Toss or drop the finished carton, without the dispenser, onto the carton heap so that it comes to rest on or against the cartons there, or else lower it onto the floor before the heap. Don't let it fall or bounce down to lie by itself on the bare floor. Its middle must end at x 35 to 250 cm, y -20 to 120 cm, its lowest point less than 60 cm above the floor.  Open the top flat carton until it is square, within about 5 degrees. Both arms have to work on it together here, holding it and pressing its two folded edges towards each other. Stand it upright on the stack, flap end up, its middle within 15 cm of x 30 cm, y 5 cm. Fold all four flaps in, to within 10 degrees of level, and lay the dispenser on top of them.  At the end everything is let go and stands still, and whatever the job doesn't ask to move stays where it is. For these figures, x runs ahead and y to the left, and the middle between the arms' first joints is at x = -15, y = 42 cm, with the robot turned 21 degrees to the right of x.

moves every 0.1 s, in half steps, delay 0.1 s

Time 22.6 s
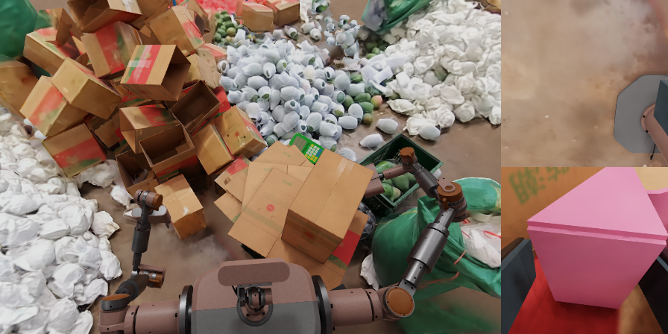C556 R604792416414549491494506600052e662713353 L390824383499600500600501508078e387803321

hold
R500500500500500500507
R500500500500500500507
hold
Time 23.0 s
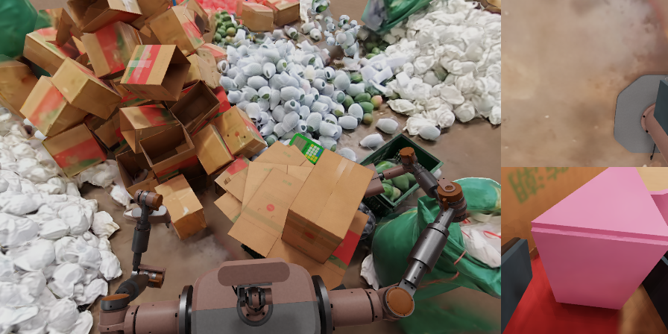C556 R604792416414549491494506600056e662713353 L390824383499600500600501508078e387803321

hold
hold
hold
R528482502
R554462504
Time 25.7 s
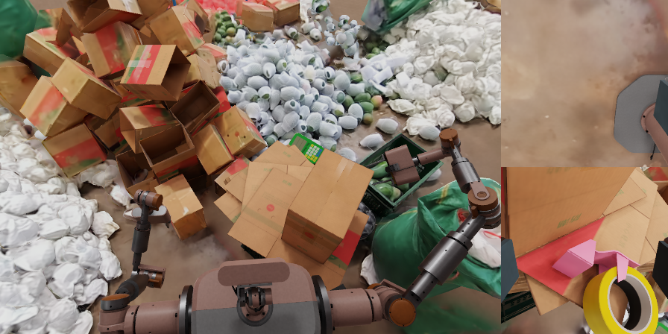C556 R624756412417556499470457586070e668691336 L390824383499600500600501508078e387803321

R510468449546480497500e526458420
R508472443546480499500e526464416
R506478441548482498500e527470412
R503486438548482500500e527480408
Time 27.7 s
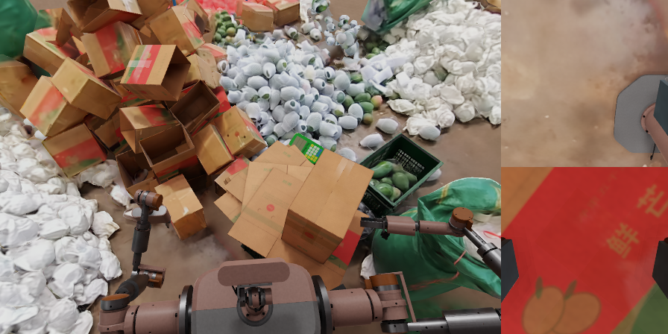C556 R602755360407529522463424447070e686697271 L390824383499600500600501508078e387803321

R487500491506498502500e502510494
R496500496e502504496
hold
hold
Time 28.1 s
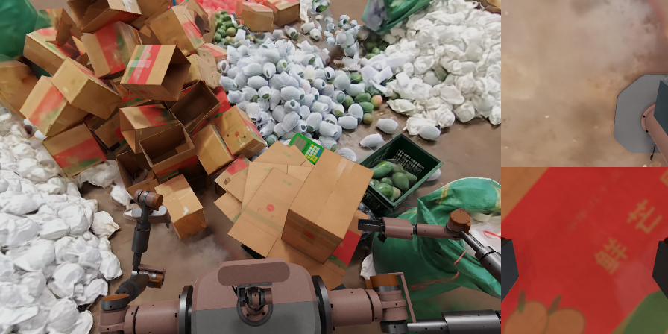C556 R600755359406527522465425443070e687699270 L390824383499600500600501508078e387803321

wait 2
L504500506502502500500e500500502
L513496519506504500500e500498504
L529492540512510497500e501494510
L547488561518516495500e501490516
L564482577523520492500e503488520
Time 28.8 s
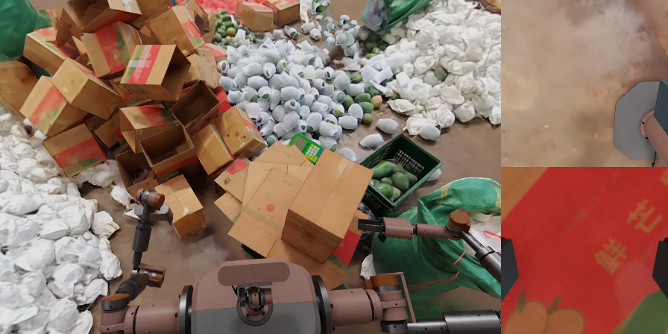C556 R600755359406527522465425443070e687699270 L394823388501600506600499504078e387802322

L581472588529524492500e504486524
L601464595533528489500e504482526
L620454599535532487500e504478530
L638444596537536485500e505476534
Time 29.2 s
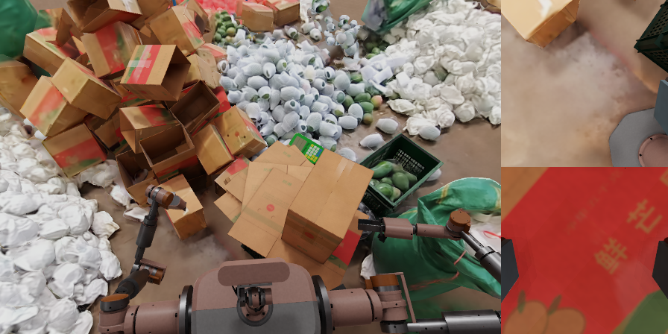C556 R600755359406527522465425443070e687699270 L409819404509597524599494488078e387800326

L653434589541536483500e507474534
L666426578541538481500e507472534
L677418561541540479500e509470537
L686410544538540477500e509466537
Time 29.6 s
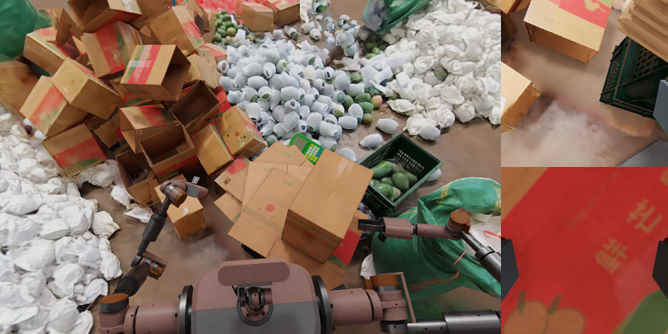C556 R600755359406527522465425443070e687699270 L444803425533582547590489457078e389794334

L688408524538540477500e509464539
L687406504536540477500e509464537
L679408484532540476500e511464535
L670410469530538476500e511464533
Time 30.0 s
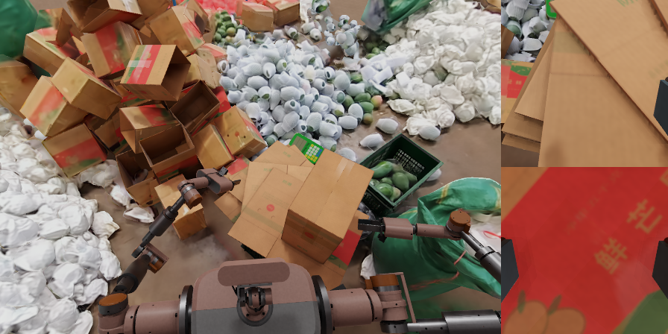C556 R600755359406527522465425443070e687699270 L482784429560560553571490431078e390787341

L659414456528536474500e510464531
L644420445526534474500e508466529
L628430436522532476500e508466525
L611438433518528479500e510468525
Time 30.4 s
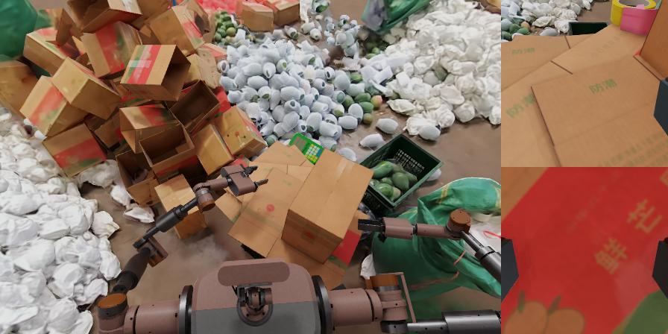C556 R600755359406527522465425443070e687699270 L514767419582536545550495414078e392780347

L595444435516526479500e510470521
L581452436515524481500e509472519
L566460443511520483500e507474517
L550468450507516487500e507478514
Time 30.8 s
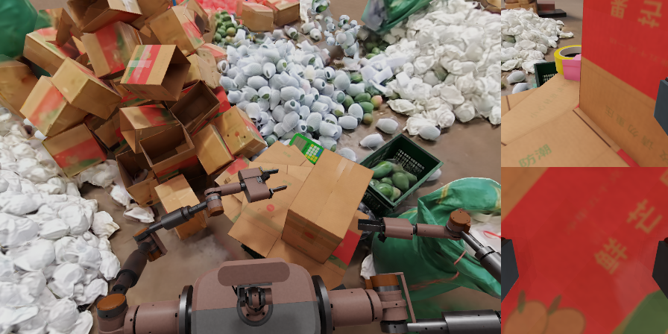C556 R600755359406527522465425443070e687699270 L533755406593519532533499406078e394774351

L539476459505512490500e507484512
L528484470505508492500e505488508
L515492483504506496500e502492504
L506498494e500496502
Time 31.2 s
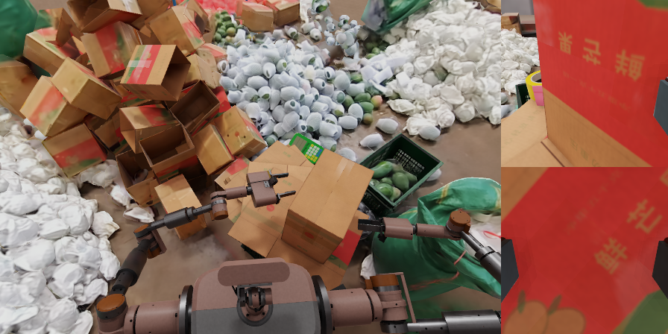C556 R600755359406527522465425443070e687699270 L540751398596511525525500403078e395771353

hold
hold
hold
hold
R494500504 L508502495498502502484
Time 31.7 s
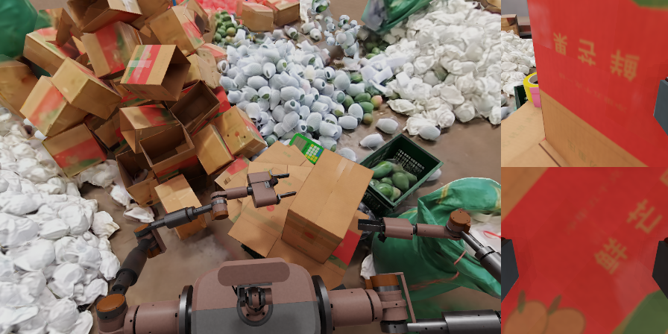C556 R600755359406527522465425443070e687699270 L540751398596511524524501403078e395771354

R490500507 L515508491498506502484
R488500507 L519510489500508504478e520506498
R486500507 L519512489498508504482e528516494
R487500509 L519508489496508502477
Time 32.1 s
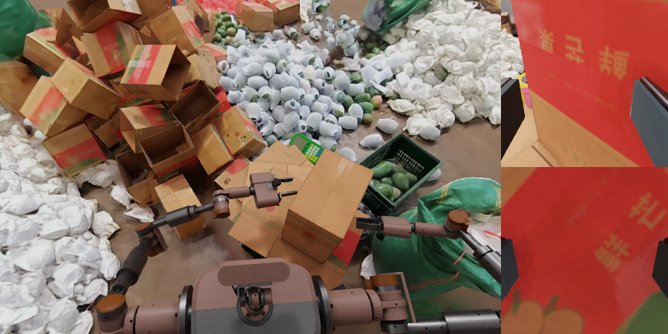C556 R598755360406527523465426443070e687700271 L543752396597513520520502402051e397770354

R489500509 L519510489498506504482
R488500507 L519510491498506504478e530516494
R488500507 L519510489498508504482e537528487
R486500507 L519508489496508502477
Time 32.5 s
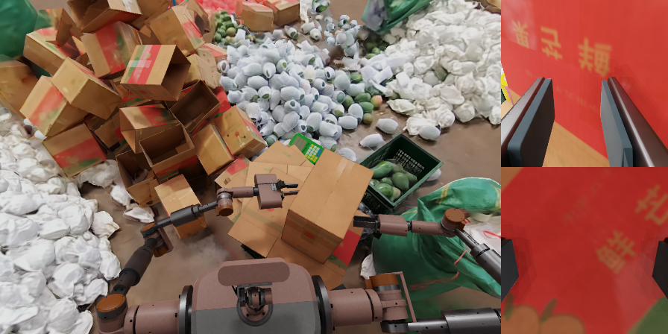C556 R596755362406527523465426443070e688702273 L547754394598516515515502401021e402771354

R487500509 L519508489498508502482
R489500509 L515506491e529520488
R488500507 L514502493e533530481
R488500507e501496512 L514498493
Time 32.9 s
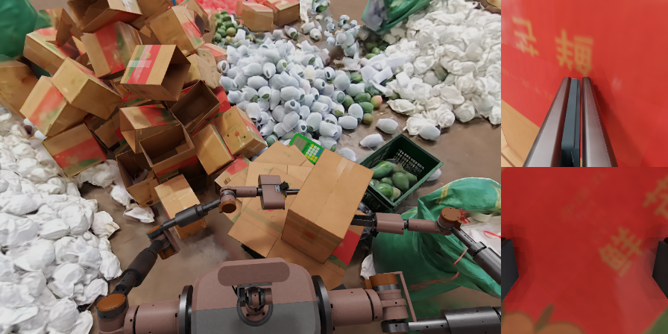C556 R594755364406527523465426443070e689703274 L550756392598518511511501401000e407774353

R488502507e501496512 L511500491
R490492503 L509490489
R492482503 L507482489e518506495
R494476500 L505476490e518504497
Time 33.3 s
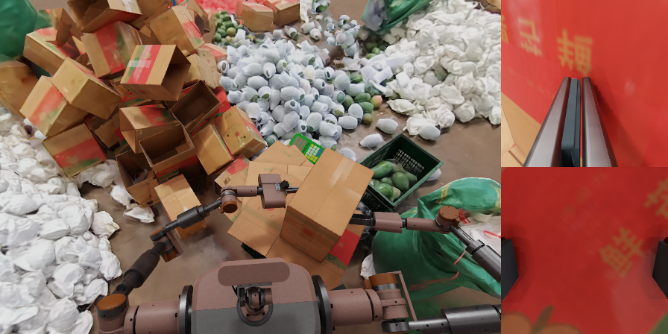C556 R593755364407528522464425444070e689702276 L550756394597518514514501401000e409776352

R496474500 L507472487
R496474504 L505474488
R494474506 L503476490
R493476509500502502500 L502478494
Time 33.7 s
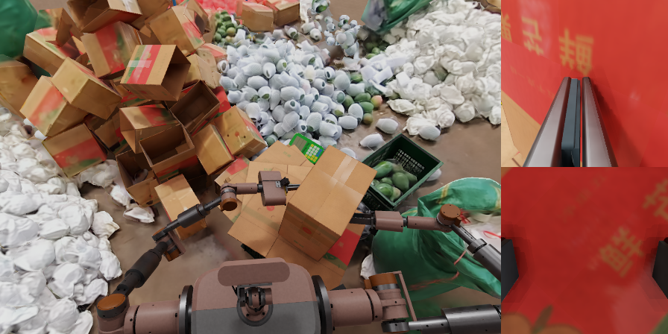C556 R592752364407528522465426443070e688700276 L550751395597518514514501401000e412775352

R491476511 L500478496498502498500
R493484509 L501486492
R496492506 L503494488
R498494504 L505498488
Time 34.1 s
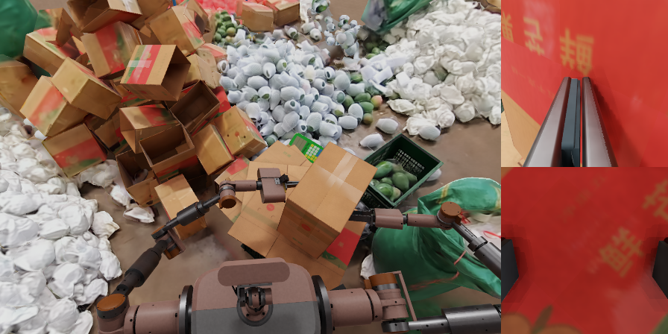C556 R591749365406528522465425444070e687698276 L550747396597517514514501401000e411773353

R498494504 L505498488
R498494504 L505498486
R498496504 L505500488
R498496504 L505498488
R498494504 L507498485
R498494504 L507500487
R498496504 L505500488
R498496504 L505498488
R498496504 L505498486
R498494504 L505500486
R493486511492504505500 L502490494492502499500
R485480517487504509500 L498480500484500499500
R487482515491504509500 L498484498488500499500
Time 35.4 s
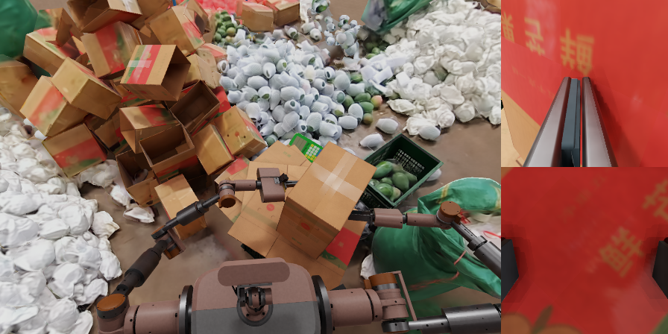C556 R590748365406527521466423447070e687698277 L549747397597518514515496401000e411773353

R487482513493504509500 L498482496490500499500
R487480517489504509500 L496480498486500497500
R489482515492502507500 L500484496490502497500
R489484513493502509500 L500482496488502497500e491478513
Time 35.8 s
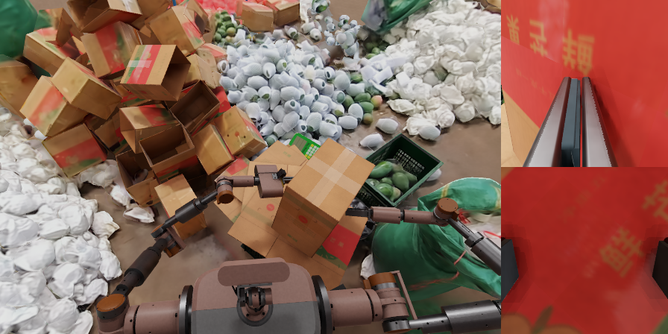C556 R587745367405524521469417453070e688698280 L547744399597519515517489402000e411771354

R487482515489504511500 L498478500484500497500e489472515
R489486513492504507500 L500480496488500497500
R489486513492504507500 L500482496488500497500
R487484517487504509500 L496480500484500497500
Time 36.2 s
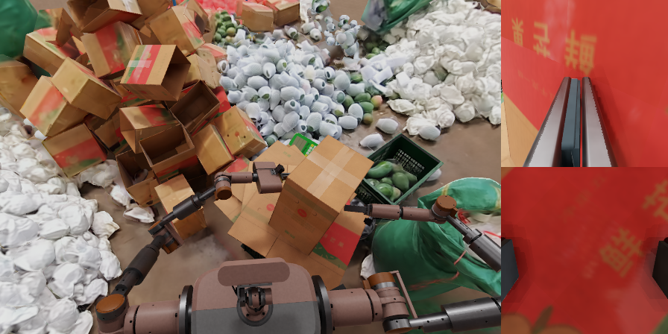C556 R586742369404520521473413459070e688698283 L545742402597519516519481404000e409768356

R489486515490502507500 L500482496488502497500
R489488515491502509500 L500482498486502497500e491478511
R485488519487504511500 L496482502480500496500e487476511
R489490515491504509500 L498484498486500497500
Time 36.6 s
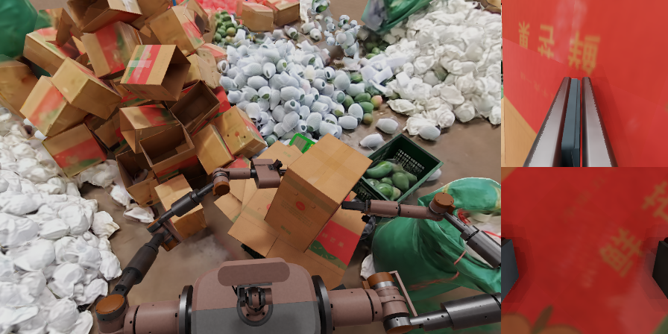C556 R583740371403516520478409466070e688698286 L543739405597519516521471406000e408765357

R489490517488504507500 L498488498486500497500
R486488521485506511500e496488524 L494484502482500495500
R489490517489504509500 L498488498486500497500
R489490517488504507500 L498486498484500497500
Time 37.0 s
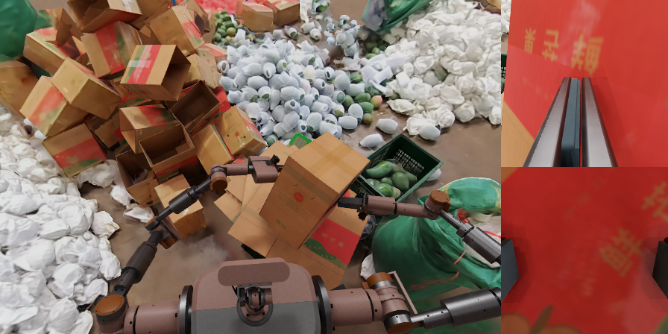C556 R580738373403511520483405474070e687697290 L541737408597519516522462410000e407763358

R486488521485506509500 L494484502480500496500
R487492517489504509500 L498486498486500495500
R487494519487504509500 L496490500484500495500e488484507
R486492523481506511500 L492490505480500496500e486480507
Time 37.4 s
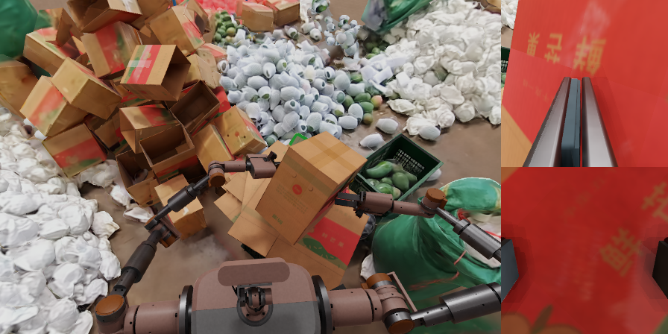C556 R577736375402507521489402481070e687696294 L539736411597519517524452415000e406762359

R489494519487504509500 L496492500486500497500
R489500519487504509500 L496494498484500497500
R484500521483506511500 L492496505478500496500
R487500517487504509500 L496494500484500495500
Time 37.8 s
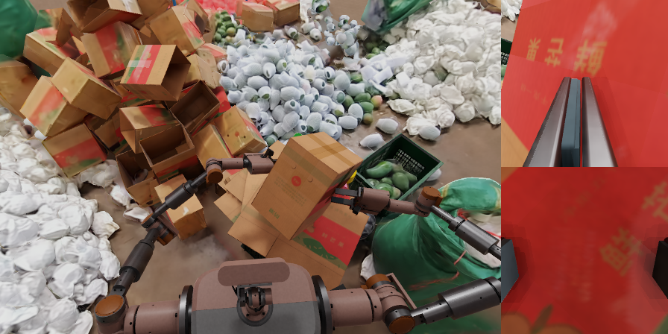C556 R575734378403502522496400491070e686696298 L536736414597519517525442422000e404759359

R487502519485504509500 L496496500484500495500
R484502523481504511500 L494498504480498496500
R487502517485504509500 L496496500484500495500e490488505
R487504519485504509500 L496496500484500495500e488488505
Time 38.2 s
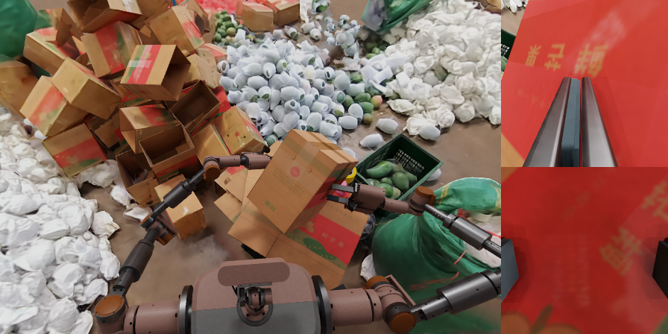C556 R572734381403497524503400501070e685697303 L534736418597519518526433430000e403759359

R484504523481506511500 L492498505478500496500
R489504519486504507500 L496496500486500497500
R489506517486504507500 L496496500486500495500
R484508521481504511500 L494502504480498496500
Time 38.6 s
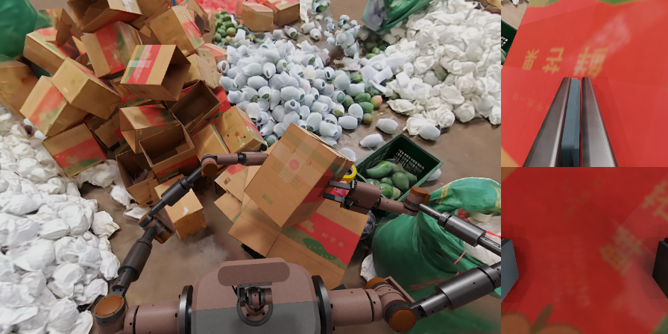C556 R569734384404493526510401510070e684697308 L531737421597519518526426439000e402758360

R487508517485504509500 L498500500484500495500
R489512517486504507500 L496502500486500495500
R485514519483504511500 L494504502480500496500
R489512517484502507500 L498502498486500497500e492492503
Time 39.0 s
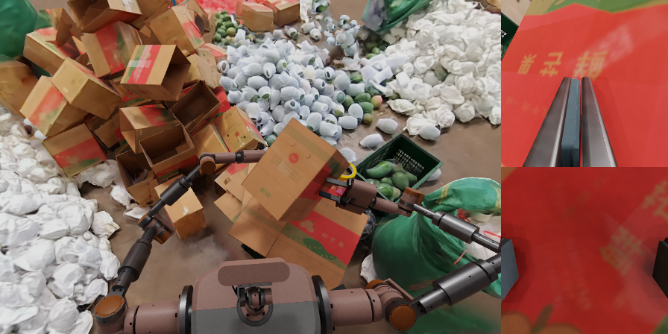C556 R567734387405488529517403518070e683699312 L529738424597519519526418448000e401758360

R489512517484502507500 L498502500486500495500
R485512519483504511500 L494506502482500495500
R487514515487504509500 L496502500486500495500
R487514515485502509500 L498502500486500495500
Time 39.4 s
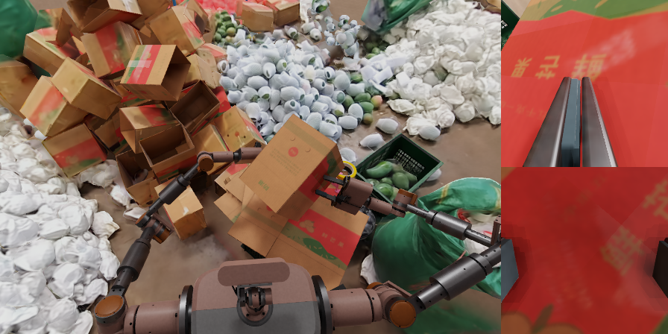C556 R564736390407485532524407526070e682701318 L526741427596519519525413458000e400758360

R483514519481502511500 L494504504480498496500
R487512515484502507500 L498502500484500497500
R487514515486502507500 L498502500486500495500
R485514519483504511500 L494504502481500493500
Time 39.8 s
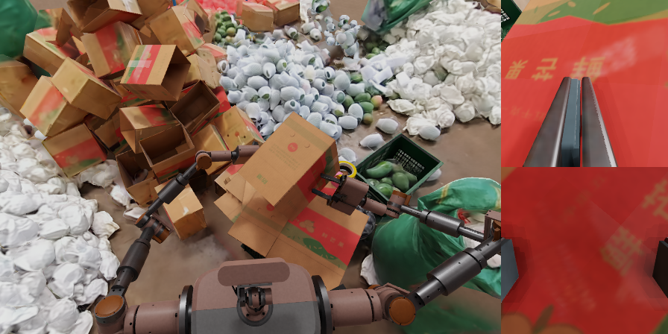C556 R562737393408481535531411534070e680703323 L524743430596519520524408468000e399758359

R487514513485502509500 L498502498486500495500
R487514513484502507500 L498502500486500497500
R483516517483502509500 L494506504482500495500
R487514515487502509500 L498502500486500495500
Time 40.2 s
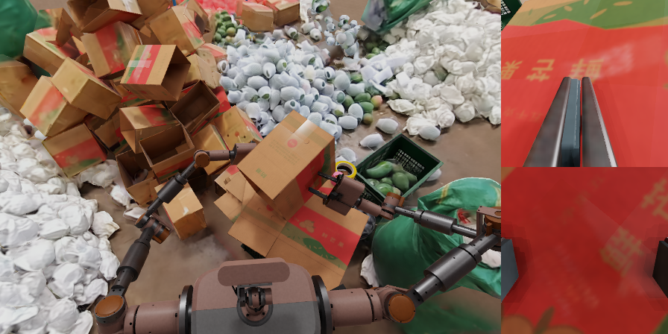C556 R560738395410478538537416540070e679705327 L522744432596519520523405477000e399759359

R487516513487502509500 L498504500486500495500
R483518517483502511500 L496508502482500495500
R487516513484500507500 L498506498486500497500e494494502
R487518513486500507500 L498504498488500497500
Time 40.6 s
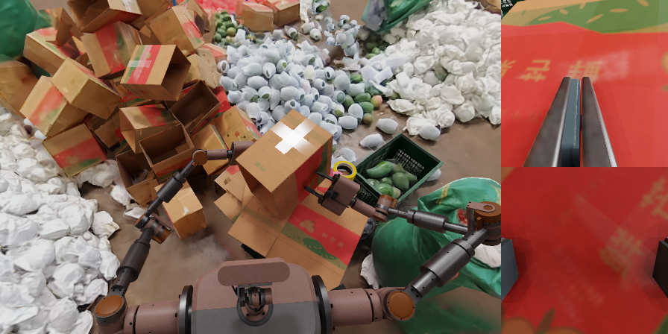C556 R557741399412475541544423547070e677709333 L519747435596519520521403490000e398759359

R485520517485502511500 L496506502484500495500
R487516513486502507500 L500504500488500495500
R485516511486502507500 L500504500490502497500
R483518515485502511500 L498508502488502497500
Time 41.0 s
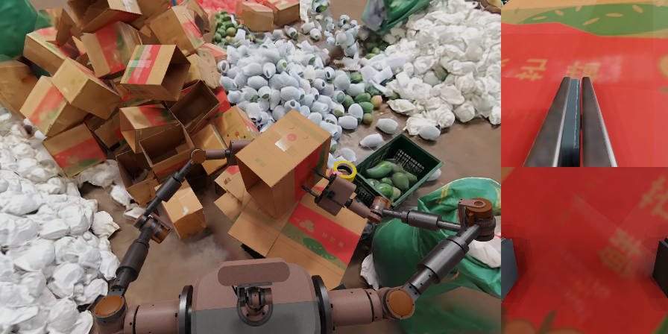C556 R555743402415473545549430552070e675711337 L517749438596519521519402499000e398759359

R487516511486500507500 L500504498492502497500
R487518511490500505500 L500504500
R483520517490502507500 L498508502
R487516511492500505500 L500504500
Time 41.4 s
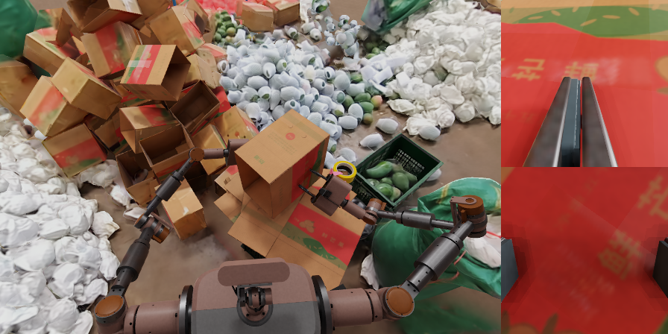C556 R553745404416472547553435555070e673714340 L515751440596518521518402502000e398759359

R487516511 L500504500
R483518515498500500500 L498508502498502498500
R485516511 L500506498
R487516511496502500500 L502506498
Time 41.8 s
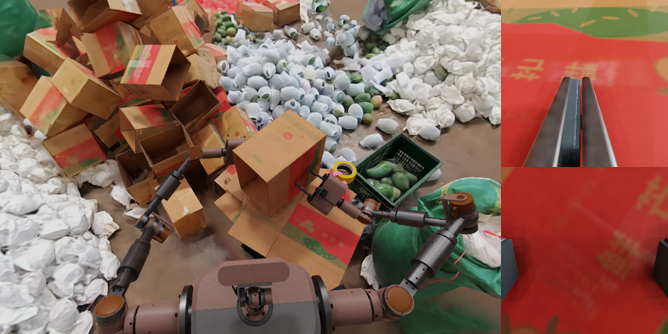C556 R550748407417471548555438556070e670717345 L512755444596519522518402503000e399759359

R483520513 L498510502
R487516511 L502506500
R487516511 L500504500
R483518513498502500500 L498508502e498494502
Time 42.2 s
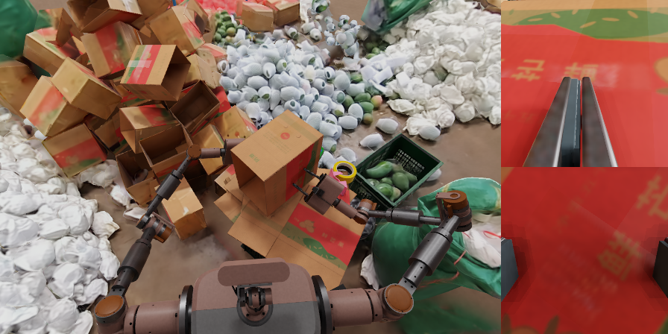C556 R548751409418471550555438556070e668720348 L510757446596519522518402504000e400759359

R485516509 L500504498e496494502
R487518509 L502508498500502498500
R487524513 L502514500
R491518509 L504508496
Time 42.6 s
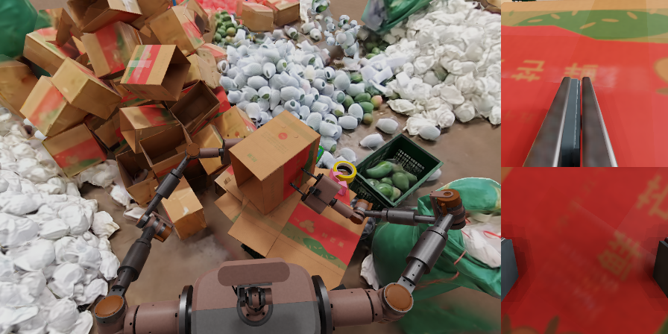C556 R546754411419471551556438555070e665722350 L509760448596518523518402503000e400758359

R500514498 L504504494
R507514491 L500504496
R511512487 L496502502
R513504485 L491498509
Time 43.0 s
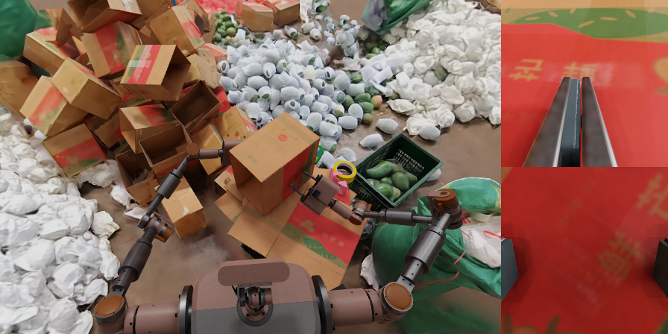C556 R546757411419472551556439556070e665724351 L508762448596518521518402503000e401759359

R515500487 L489496513
R509500491 L493498509
R508498493 L492496507498500500514
R509496491 L490496507500500500509
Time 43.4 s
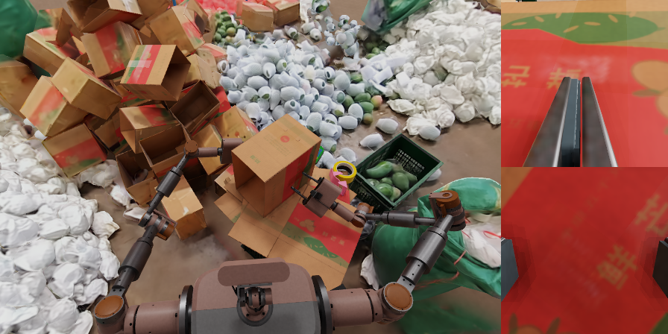C556 R548758409418473551556439556070e666724349 L507762450596518519517402503004e402756360

R509496489 L491494511
R507496491 L493496509e496484504
R509488491 L492486507498500500518e494480506
R511480491 L490480507498500502518
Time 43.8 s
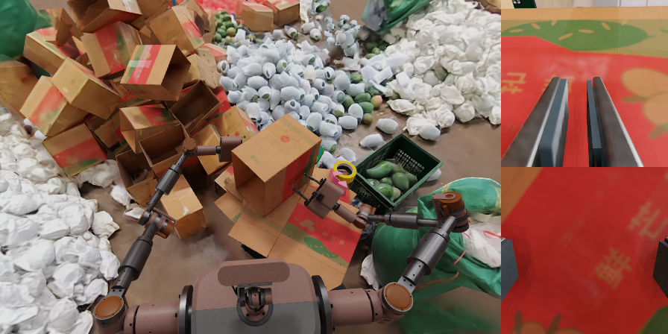C556 R550757407418473551556439557070e668722347 L506760451597517519517401503015e402754361

R511474489 L491476509500500500525
R509474489 L491476511502500500519
R506484494 L494484506500500500506
R502494498 L498494502
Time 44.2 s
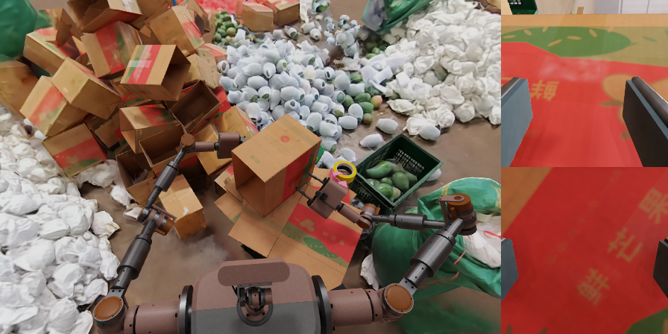C556 R552752405418472551556439556070e670720344 L504756453596518519518402503046e402750362

hold
hold
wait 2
L496496500500498500500e492504499
L484488505502496500500e480508498
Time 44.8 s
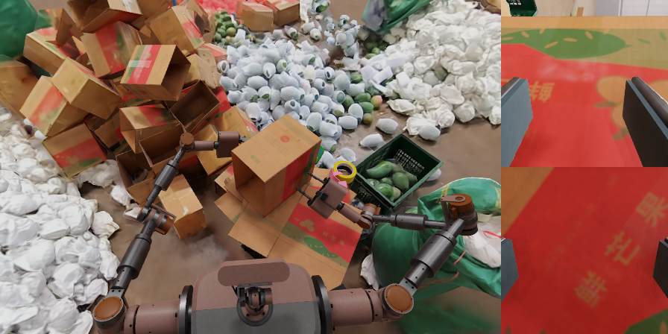C556 R552752405418472551556439556070e671719344 L504755453596518519517402503046e401749362

L467474509506494498500e465510495
L449466512506490496500e447514490
L438458507506488496500e431516485
L432450497508486495500e418516480
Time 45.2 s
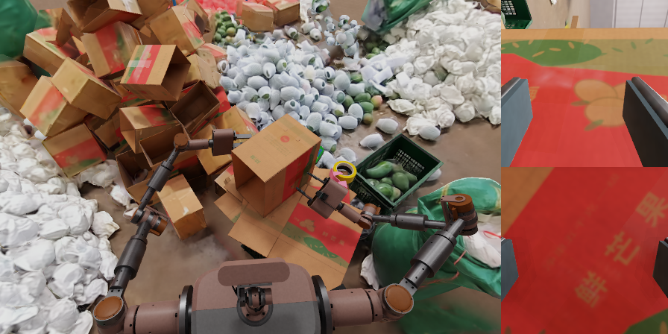C556 R552752405418472551556439556070e671719344 L497749454596515525515401502046e394751361

L427446485508488495500e410516475
L429446467508490495500e405514469
L434446453508492493500e403512461
L443450436506494494500e403510457
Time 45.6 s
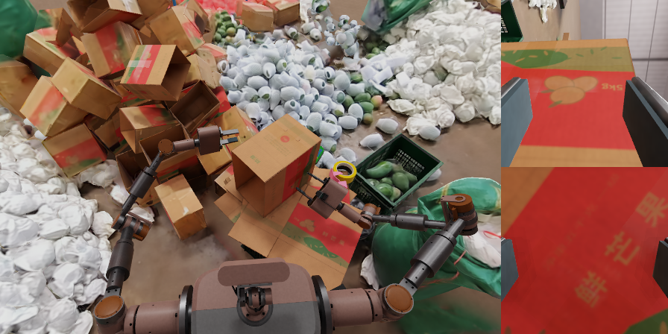C556 R552752405418472551556439556070e671719344 L483737450594509533510401498046e377754356

L452458421504496494500e404506451
L461464411504498494500e410502449
L469472404500502494500e418498448
L479478403500504494500e428494451
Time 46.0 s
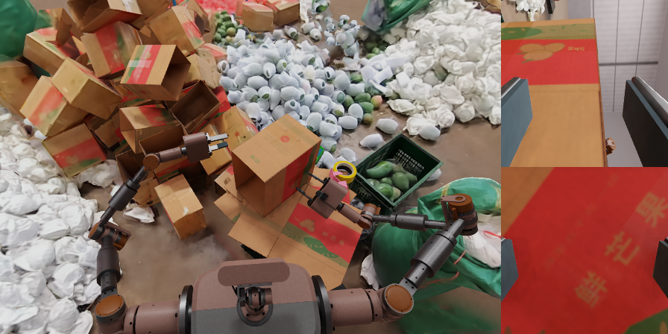C556 R552752405418472551556439556070e671719344 L475729437593504536505400497046e360755348

L485484411498504494500e438492455
L490488423498504496500e451492462
L492492440498502498500e464492471
L495496464e479496482
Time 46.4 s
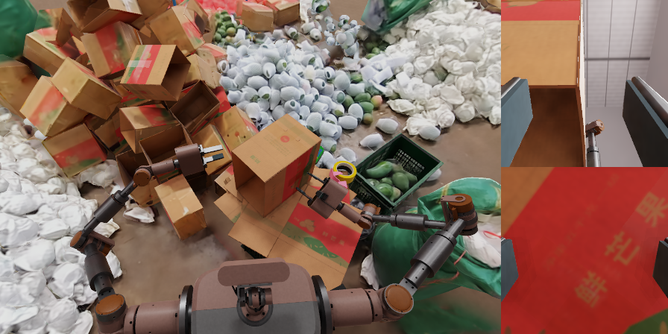C556 R552752405418472551556439556070e671719344 L471725417594500533500400499046e347754339

L499500486e491498493
hold
hold
hold
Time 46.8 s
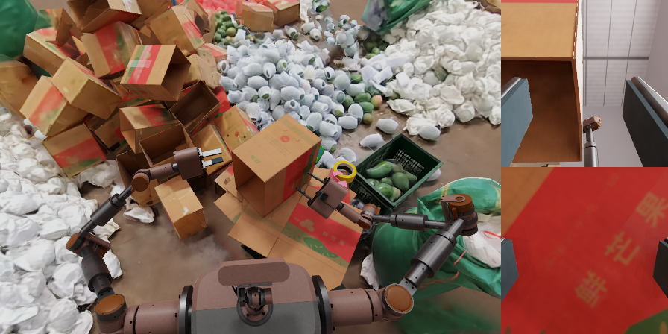C556 R552752405418472551556439556070e671719344 L471724414595500533500400500046e345754337

hold
L508502499
L518502499
L524502496500502500496
L526500496
L526500498
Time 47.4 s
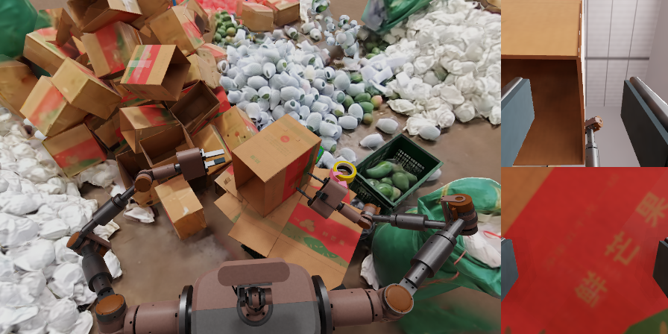C556 R552752405418472551556439556070e671719344 L474725414595500533500400500044e346753338

L526500498
L526500498500500500495
L526502498500500500495
L524502498500500500495e519512511
